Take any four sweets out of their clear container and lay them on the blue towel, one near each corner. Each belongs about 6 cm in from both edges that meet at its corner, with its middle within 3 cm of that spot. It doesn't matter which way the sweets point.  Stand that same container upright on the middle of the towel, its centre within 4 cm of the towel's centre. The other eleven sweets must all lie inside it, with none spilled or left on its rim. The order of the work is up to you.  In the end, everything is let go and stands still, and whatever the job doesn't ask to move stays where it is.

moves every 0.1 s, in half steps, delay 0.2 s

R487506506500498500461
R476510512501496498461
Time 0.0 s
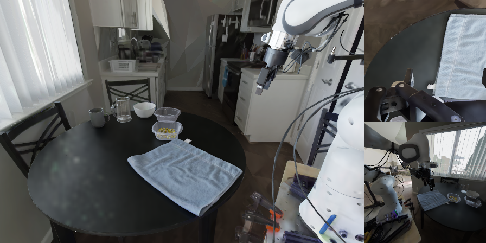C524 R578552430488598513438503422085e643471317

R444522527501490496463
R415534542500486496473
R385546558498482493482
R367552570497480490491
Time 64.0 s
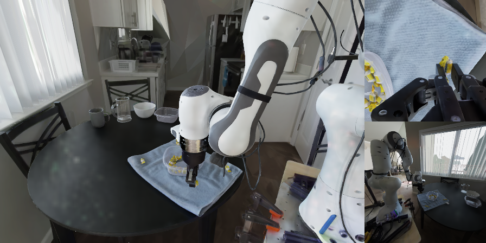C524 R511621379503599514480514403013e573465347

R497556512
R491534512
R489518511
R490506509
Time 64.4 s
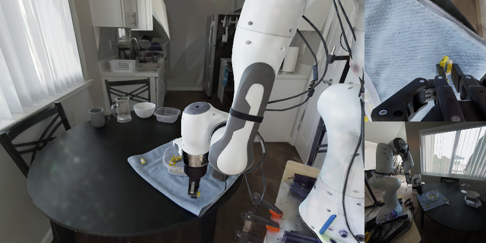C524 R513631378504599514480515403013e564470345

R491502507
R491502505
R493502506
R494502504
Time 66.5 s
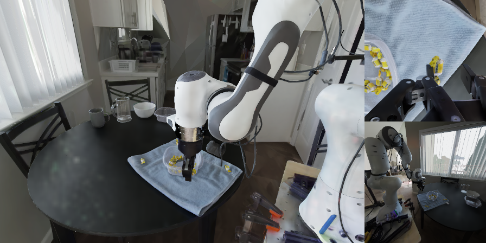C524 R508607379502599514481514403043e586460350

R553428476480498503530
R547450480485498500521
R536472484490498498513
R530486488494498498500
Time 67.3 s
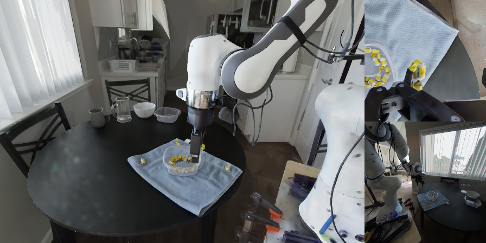C524 R512589376498600501479500402085e612458360

R519498497
R513496499
R507496498
hold
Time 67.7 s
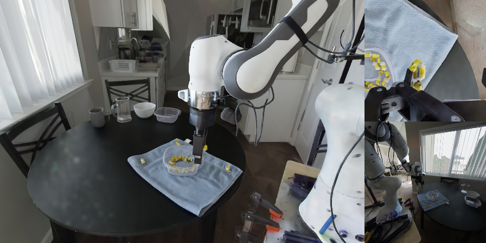C524 R515589375500600500479500402085e613458360

hold
R496502499
R496502499
R496502499
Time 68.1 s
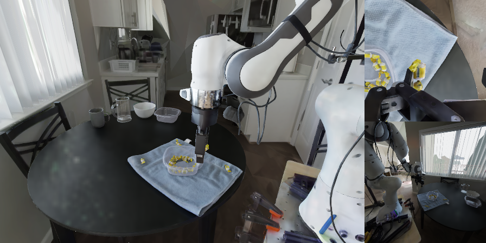C524 R516588375500600499480499402085e615459361

R497502501
R497502501
R497502503
R497502503
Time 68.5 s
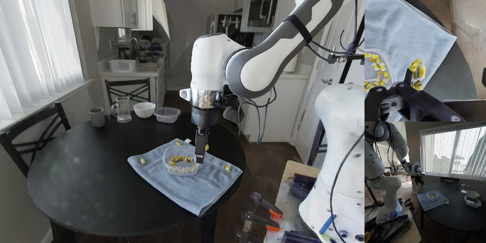C524 R516588375500600499480499402085e615459361

R497502503
R494520504
R491538507498500499500
R485574511496500500500
R478604513492498503500
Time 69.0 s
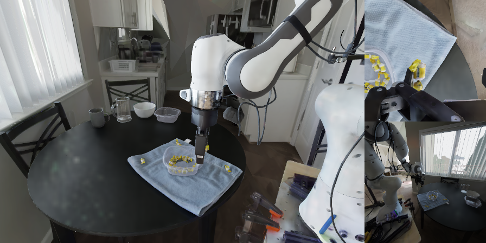C524 R516589375500600499480499402085e613458361

R474628516492498503500
R476640523495498502500
R478636528500498500484
R480628533506496500484e307552394
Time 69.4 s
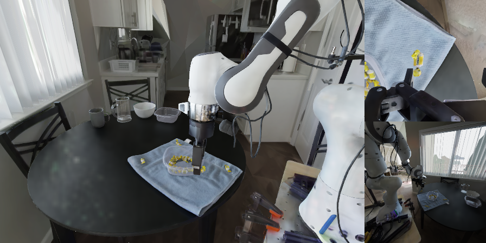C524 R514601374498600492479491403085e600459358

R482620536511494500465
R486614531512494498475
R493594529507496498471
R493574528504498500477
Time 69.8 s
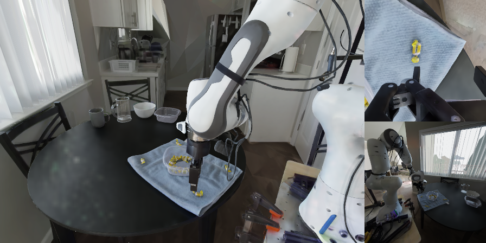C524 R512618374498599490479490403066e577463345

R494552526504500501486
R493536523503500503495
R493528519
R494526515
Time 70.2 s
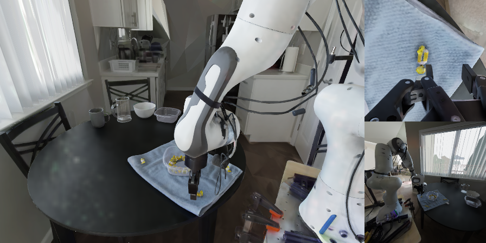C524 R512628376501600492480492402040e564470340

R496520516
R498516516
R498510516
R498508516
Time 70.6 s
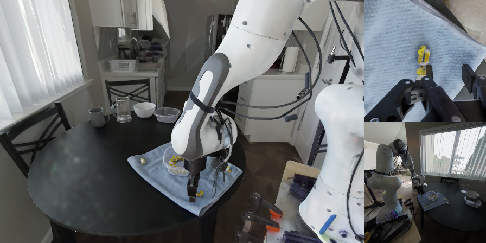C524 R511631376501600492480492402040e561472340

R499506514
R500506515
R501506513
R503506510
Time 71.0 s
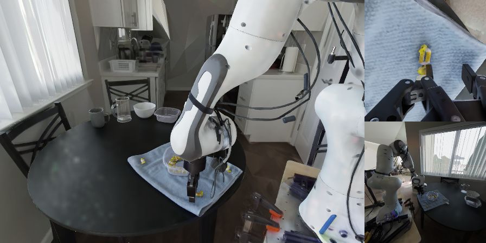C524 R511631376500600492480492402040e560472340

R500504504
hold
hold
hold
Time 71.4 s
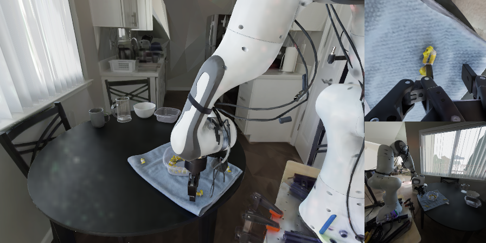C524 R512632378499600493480493402040e560473341

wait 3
R500482500
R500466500
R506452502500504500500
R511440500500508500500
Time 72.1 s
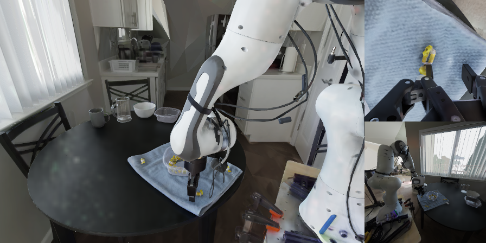C524 R511632378499600493480493402040e560473341

R522446494501520498500
R532454489499532497500
R539466488500540496500
R542476491501542496500
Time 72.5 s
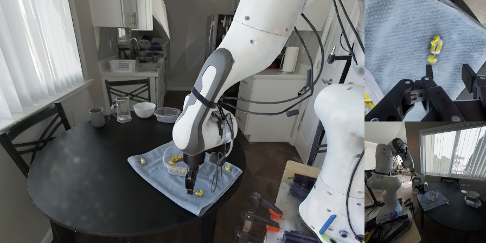C524 R510627381498600497475496403040e563470341

R541480495501540496500
R538482496503538497500
R532484495503530497500
R526486493501522498500
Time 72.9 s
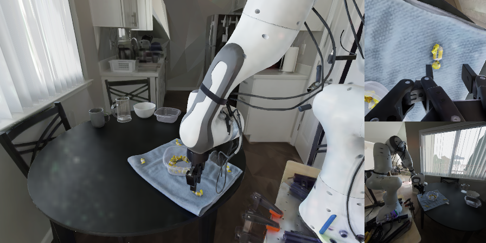C524 R514624382499600499456499410040e567468340

R521488489498514499500
R518488488498508499500
R514488486
R512488485
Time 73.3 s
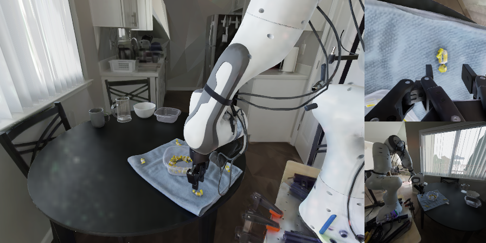C524 R516624383500600501447501415040e568467339

R512490485
R512490485
R511490487
R506492490
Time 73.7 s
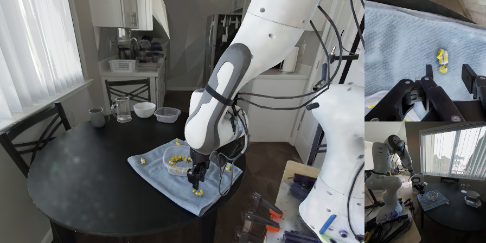C524 R517624383500600501446501416040e569467339

R502494494
hold
hold
R499502504
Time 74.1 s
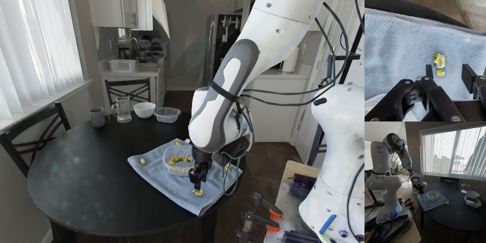C524 R518622381500600500446500416040e571466340

R500504504
R500504504
R499504504
R499504504
R499504504
R499504504
R499504504
R501518503501498498488
R501530503500496500488
R501538503500496500491
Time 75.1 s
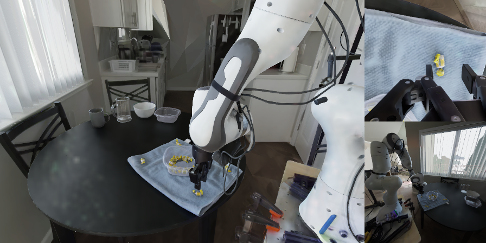C524 R518622381500600500446499416039e571466341

R500540506
R496538509
R494534509
R493530508
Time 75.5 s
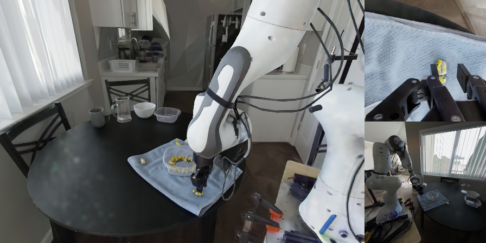C524 R519627381500600500446500416028e567468340

R491528505
R491528505
R490526505
R491520505
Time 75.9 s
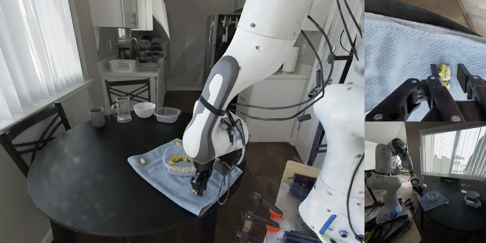C524 R519631381501600500447501415028e563471339

R491512505
R492508503
R490504503
R491502501
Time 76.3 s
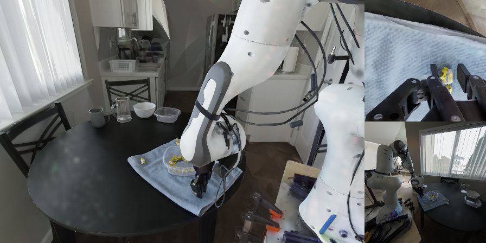C524 R519633382501600500447501415028e560473339

R491502501
R493502502
R497502503
hold
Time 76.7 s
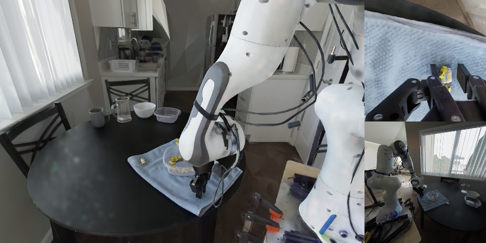C524 R519633382500600500447500415028e559473340

hold
hold
hold
hold
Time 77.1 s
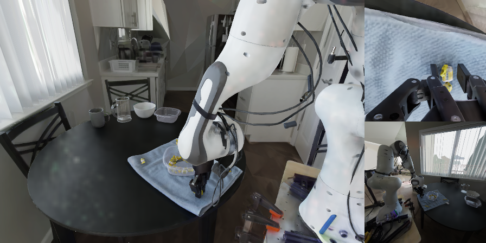C524 R518634382500600500447500415028e559473340

R501498498500500500472
R500500500500500500472
R500500500500500500475
R500500500500500500484
R500500500500500500485
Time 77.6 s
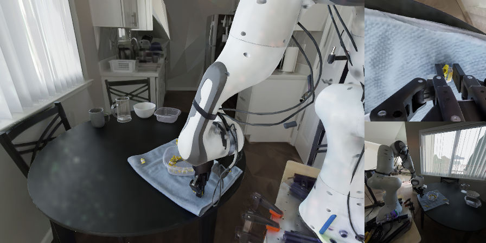C524 R518634382500600500447500415016e559473340

R500500500500500500485
R500500500500500500485
R500500500
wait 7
R497484497
R495468496
R482468484
R470470467
R473484459
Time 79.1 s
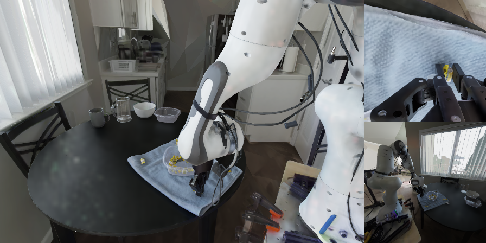C524 R518633383500600501448501415015e559473339

R479496461
R491508475
R498516484
R502516490
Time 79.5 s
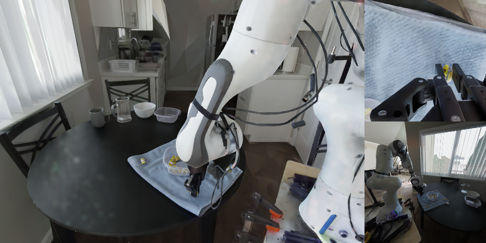C524 R513631379499600501448501414015e561472337

R502512494
R501508496
R499504497
R500502496
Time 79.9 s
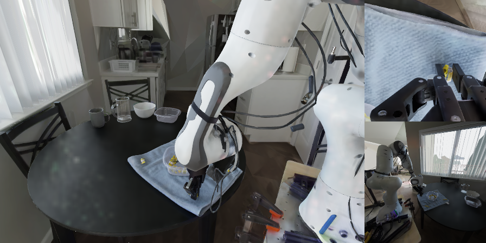C524 R513633378499600501448501415015e559473337

R500502496
R500502496
R500500496
hold
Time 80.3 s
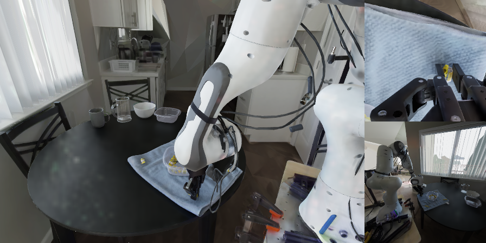C524 R513633378500600501448500415015e559474337

hold
hold
hold
hold
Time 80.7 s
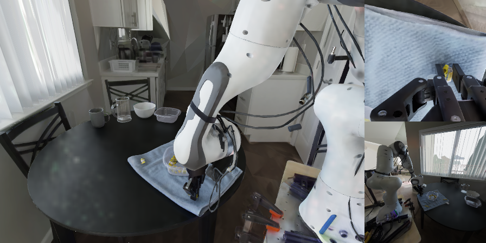C524 R513633378500600499447499415015e559474337

R502482501500500500520
R502464501500500500520
R500424500500500500520
R502386494499498502512
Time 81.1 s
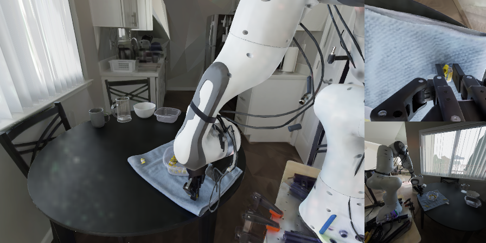C524 R513633378500600500447500415019e560473337

R507352481
R518336466492500503500
R534342451488502504524e774430722
R545346445483502504525e784460730
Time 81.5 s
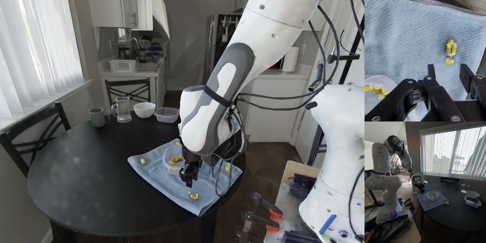C524 R510619383502600506448506415035e571467339

R549354451484502507540e773484708
R544356459487504510532e759506673
R531376469488504515530e718518629
R521408468488502515522
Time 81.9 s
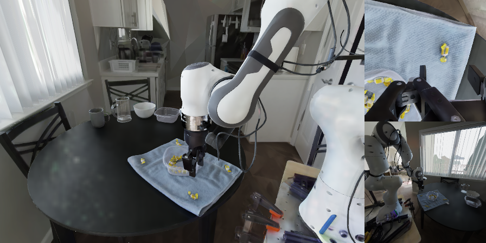C524 R514603380506600505448507415059e594459356

R520450467492498510513
R516482470497498503505
R513498473
R511504478
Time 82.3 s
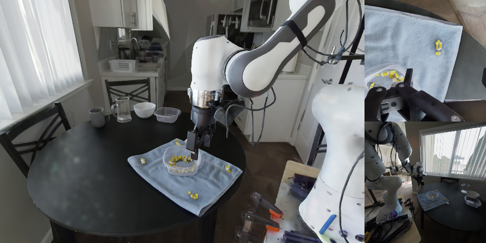C524 R516589379500600500446499416086e617461370

R509504482
R510504487
R507504488
R504502491
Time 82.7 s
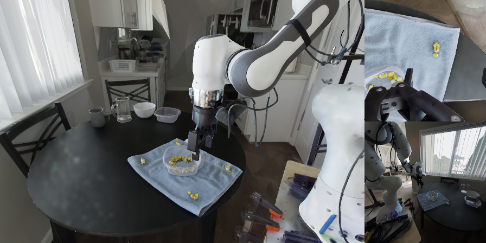C524 R517589377500600500446500416085e618461370

R501498492
R500496494
R498496495
R499498497
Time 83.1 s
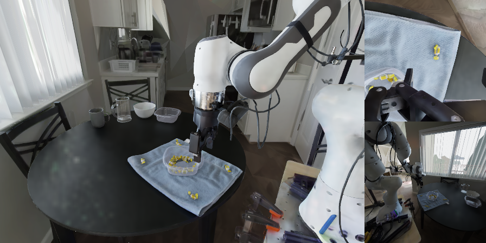C524 R518589377500600500447500415085e619461370

hold
hold
hold
hold
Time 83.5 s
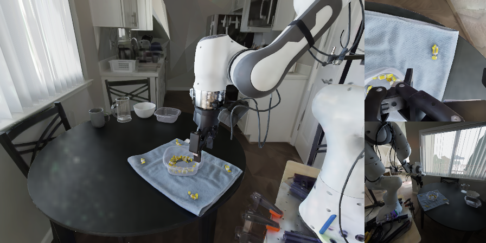C524 R518589376500600500447500415085e620462371

hold
hold
hold
hold
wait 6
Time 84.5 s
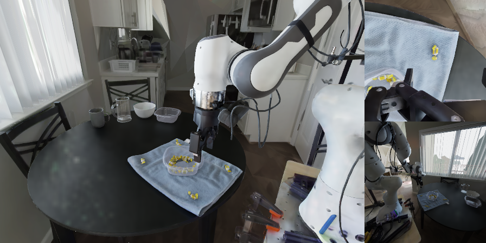C524 R518589376500600500447500415085e620462371

done
